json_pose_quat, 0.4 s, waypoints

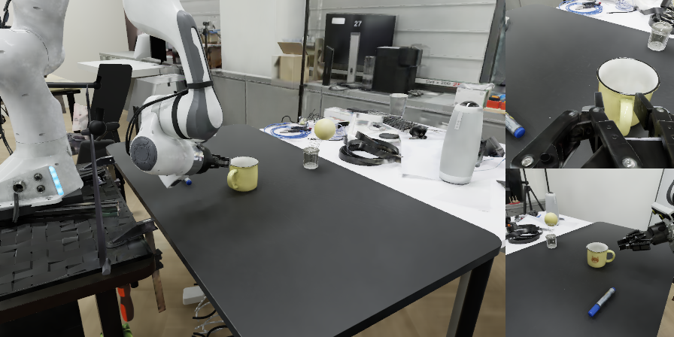R 433 -92 116, 75 56 -36, 60 -80 1, 38. Camera 20 -1013 492, 46 81 -37, 87 -49 -1
{"arm": {"position": [0.433, -0.092, 0.116], "rotation": [0.175, -0.780, -0.264, -0.540], "gripper": 0.038}}

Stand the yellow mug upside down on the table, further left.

{"arm": {"position": [0.439, -0.105, 0.103], "rotation": [0.139, -0.771, -0.181, -0.595]}}
